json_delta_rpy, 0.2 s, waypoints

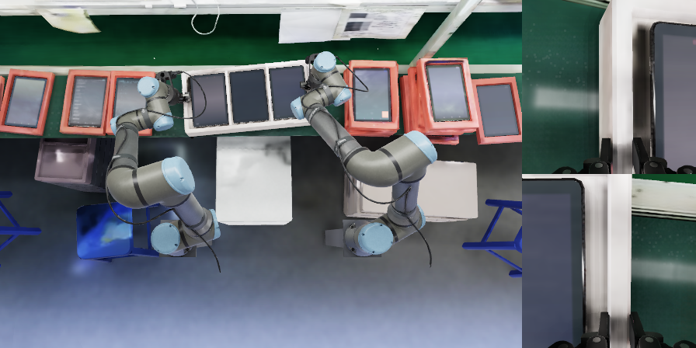R 653 -193 79, 9 1 -100, 10 -100 0, 19. L 603 378 77, 20 -23 -95, 10 -96 26, 21. Camera 10 14 1652, 16 1 -99, 0 -100 -2

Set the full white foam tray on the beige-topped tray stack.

{"right": {"position": {"x": -0.1, "y": 0.0, "z": -4.0}, "rotation": {"roll": -0.1, "pitch": 0.1, "yaw": 0.0}, "grip": 0.00}, "left": {"position": {"x": -1.9, "y": -0.5, "z": -5.4}, "rotation": {"roll": -0.1, "pitch": 0.3, "yaw": 0.0}, "grip": 0.00}}
